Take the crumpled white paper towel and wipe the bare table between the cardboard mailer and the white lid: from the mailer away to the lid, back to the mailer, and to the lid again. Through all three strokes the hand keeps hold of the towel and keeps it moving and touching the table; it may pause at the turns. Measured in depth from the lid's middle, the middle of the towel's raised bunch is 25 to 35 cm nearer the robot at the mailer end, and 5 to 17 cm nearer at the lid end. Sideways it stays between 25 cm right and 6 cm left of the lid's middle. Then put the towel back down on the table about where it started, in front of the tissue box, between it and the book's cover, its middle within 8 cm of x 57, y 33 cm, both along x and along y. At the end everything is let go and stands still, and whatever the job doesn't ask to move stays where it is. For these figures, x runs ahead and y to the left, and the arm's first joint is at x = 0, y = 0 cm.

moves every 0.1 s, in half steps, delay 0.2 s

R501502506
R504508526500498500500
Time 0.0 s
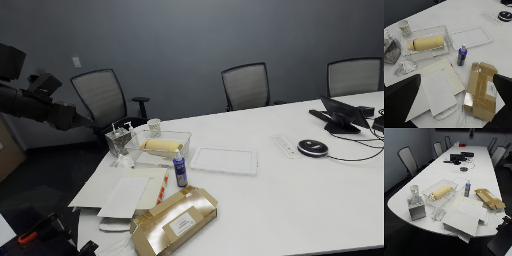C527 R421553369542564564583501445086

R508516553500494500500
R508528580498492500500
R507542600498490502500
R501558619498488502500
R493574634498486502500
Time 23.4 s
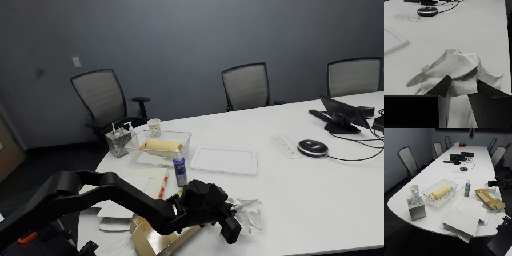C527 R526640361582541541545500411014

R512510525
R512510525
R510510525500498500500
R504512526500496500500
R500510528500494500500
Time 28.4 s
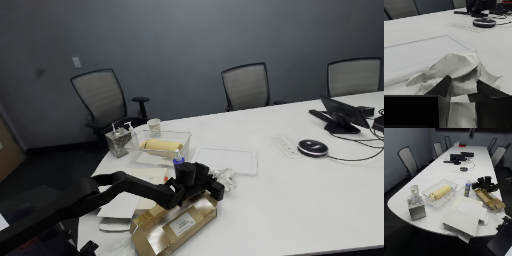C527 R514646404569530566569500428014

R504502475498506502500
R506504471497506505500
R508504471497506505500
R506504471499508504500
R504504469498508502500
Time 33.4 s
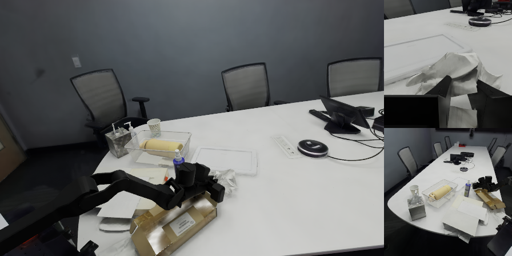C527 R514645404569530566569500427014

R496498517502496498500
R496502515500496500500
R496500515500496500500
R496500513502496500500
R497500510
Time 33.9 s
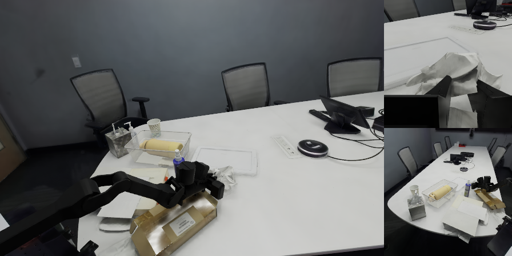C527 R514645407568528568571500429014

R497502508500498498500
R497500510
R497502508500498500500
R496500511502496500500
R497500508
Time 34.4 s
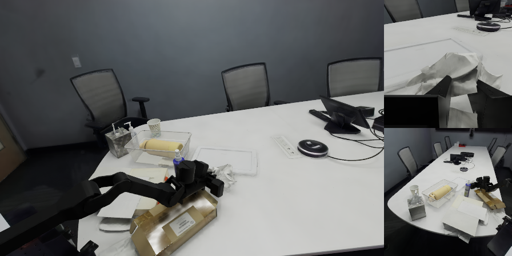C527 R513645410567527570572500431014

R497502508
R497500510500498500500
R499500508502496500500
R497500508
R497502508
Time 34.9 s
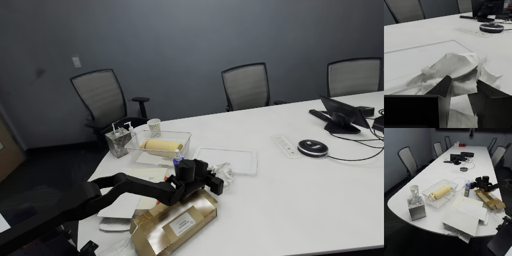C527 R513645412565526571574500433014

R499500506
hold
hold
hold
hold
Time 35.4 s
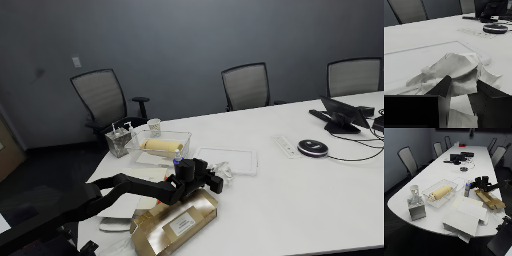C527 R512645414564525572575500434014

hold
R500498500
R500486498
R501468496496502503500
R503450493495502505500
R499436492493504507500
R496426484493504509500
R489416477492506511500
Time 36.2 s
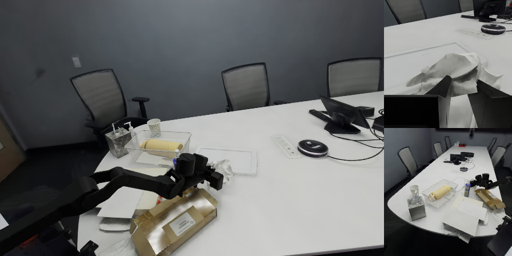C527 R513636412564530571574501433014

R480410471490506512500
R470406462490506514500
R461404451490506514500
R449404445488506514500
R440410434488508514500
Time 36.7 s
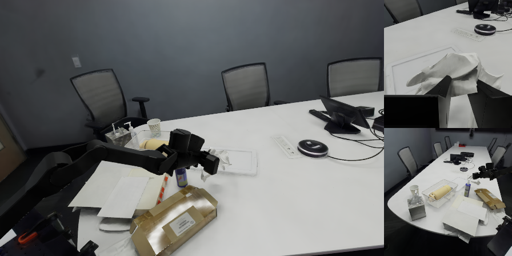C527 R507613405564542564570502429014

R429418428488508514500
R422426420488506514500
R415436417486506514500
R411448414488506512500
R411458416488506512500
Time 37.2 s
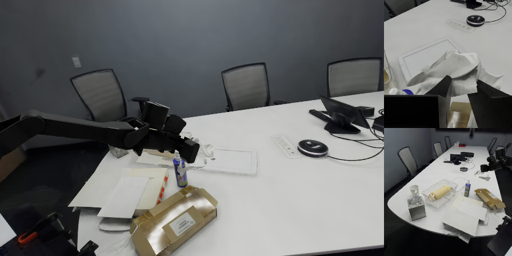C527 R490592387561557555566502425014

R413470418490506512500
R418478423489506510500
R425488430491506507500
R435492441493504507500
R448496451493502507500
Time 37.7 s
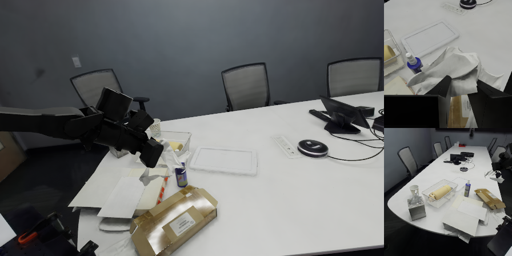C527 R468583367559567546562500421014

R462500463495502505500
R477500479
R491500493
hold
hold
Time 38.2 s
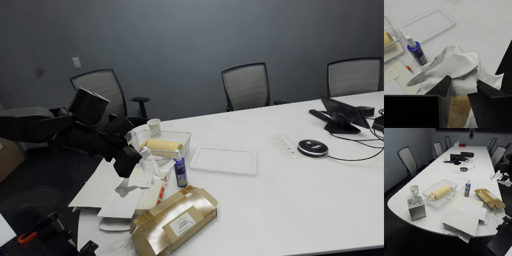C527 R460583359557570543560500420014

hold
hold
R497502510500498500500
R496508543500492500500
R489516589500482500500
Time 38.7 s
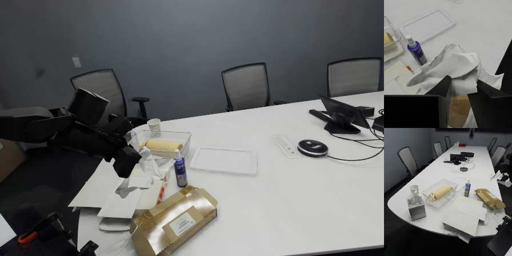C527 R460583360557570543561500420014

R477526631502474498500
R458538666502468498500
R431552692504464497500
R401568705504460499500
R370580705504458497500
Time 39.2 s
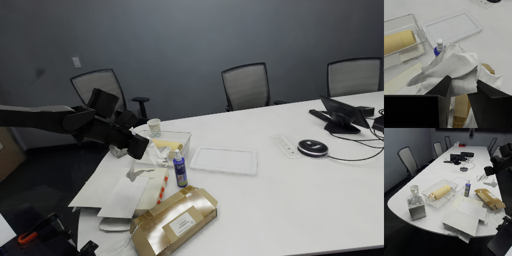C527 R452592394546569556577499437014

R342590695504458497500
R321598674502458500500
R313598645502460500500
R318592613504466499500
R338582582504472499500
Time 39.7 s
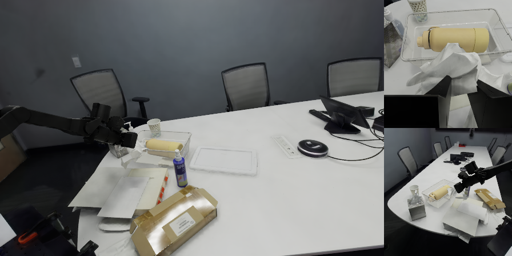C527 R412616439523568570595500469014

R376564552502480500500
R425536527502486500500
R471512510
R496502503
R502498502
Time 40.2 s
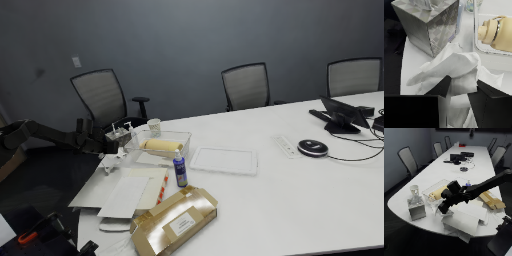C527 R385630451512566574599500485014

hold
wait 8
R500512500
R496526501
R496532501
R496532501
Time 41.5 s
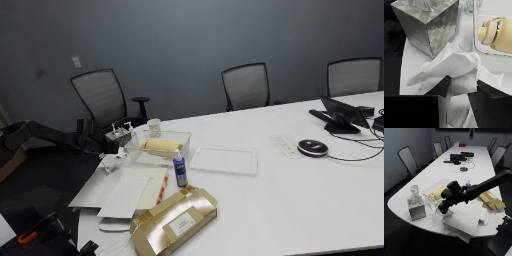C527 R386632451512566574599500484014

R496530503
R496530503
R496530501
R498518500
R494508511
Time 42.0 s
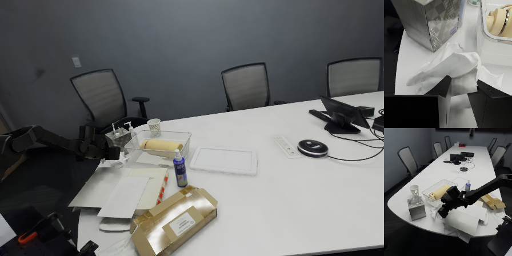C527 R385639451512566574599500485014

R487508520
R485508524
R485508524
R487506524
R487508522
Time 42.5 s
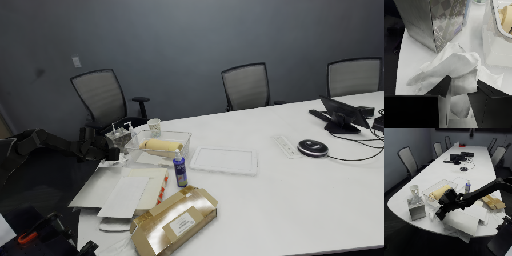C527 R382642456511566574599499485014

R489506520
R490506518
R490506516
R492504513
R493510509
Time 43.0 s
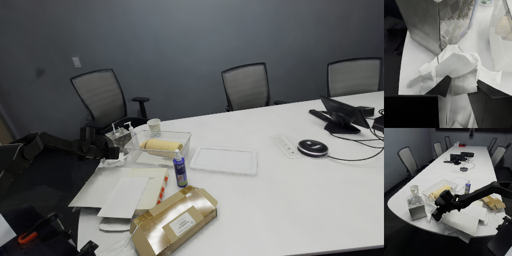C527 R379643461512566574599499485014

R495508507
R495510507
R493510507
R495508507
R495506505
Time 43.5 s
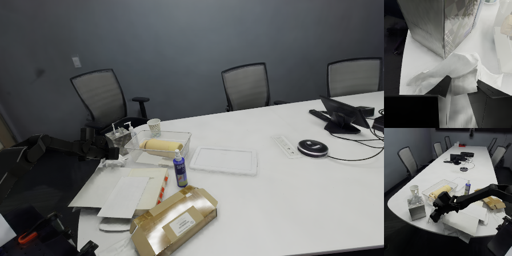C527 R378646462512566574599499485014

R497506505
R497506507
R499504504
R496506503
R498506502
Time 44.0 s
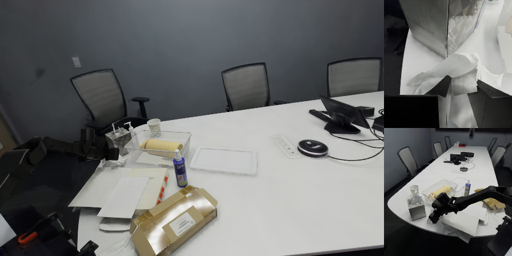C527 R377647464512566574599499485014

R496510503498502502500
R496508503
R498508502
R496508503498498500500
R498506502
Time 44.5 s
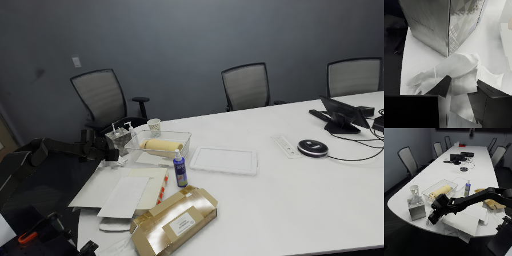C527 R376649464512567573599500484014

hold
hold
R500502498500500500534
R498502498500500500534
R500500500500500500523
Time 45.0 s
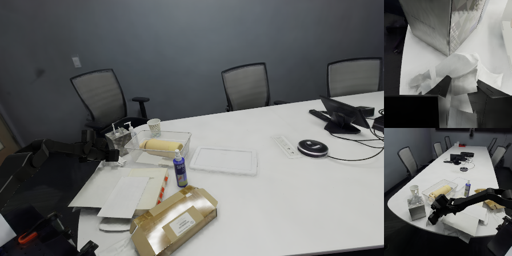C527 R376650464512568573599500484025

hold
hold
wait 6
R499494496
R496480488
R495460477
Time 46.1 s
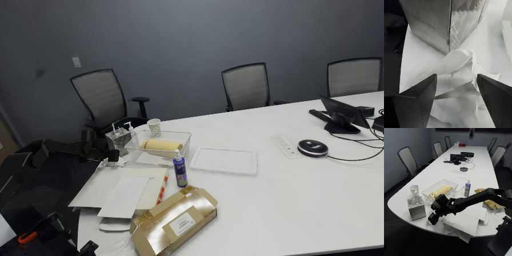C527 R376650464512568573599500484048

R491440465
R491430451
R489430441
R492438434
R495446438
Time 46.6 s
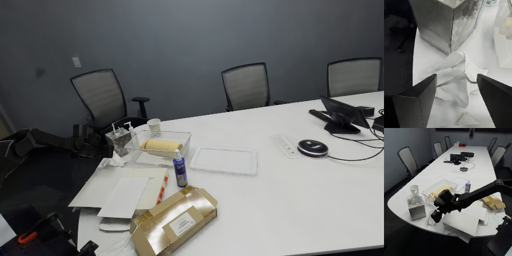C527 R374636454511568573599500485048

R496460448
R499476466
R500492486
hold
hold
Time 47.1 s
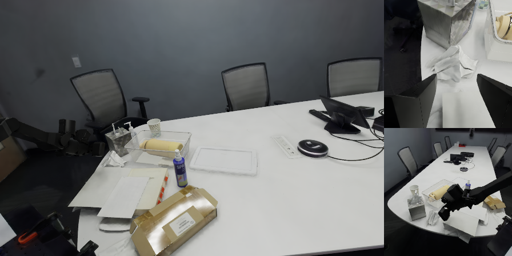C527 R372626444511567573599500485048

hold
hold
hold
hold
hold
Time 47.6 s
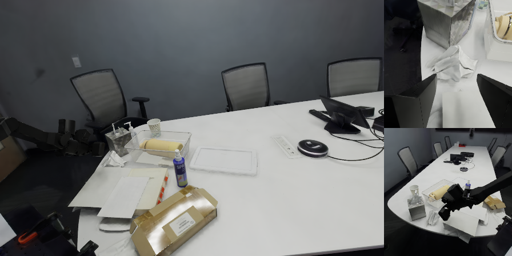C527 R373626444511567573599500485048

hold
hold
hold
hold
hold
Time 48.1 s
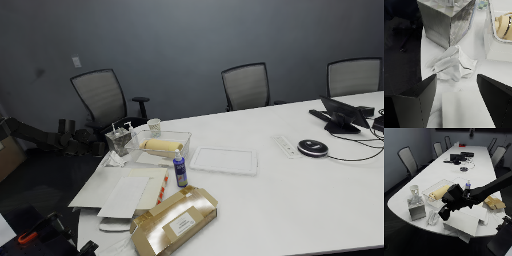C527 R373626444511567573599500485048

hold
hold
hold
hold
hold
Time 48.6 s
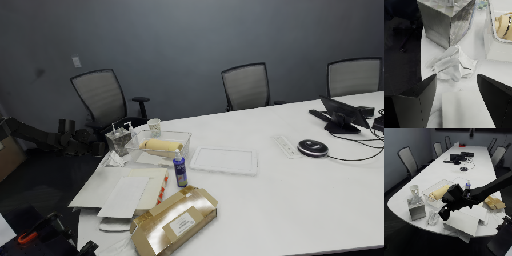C527 R373626444511567573599500485048

done
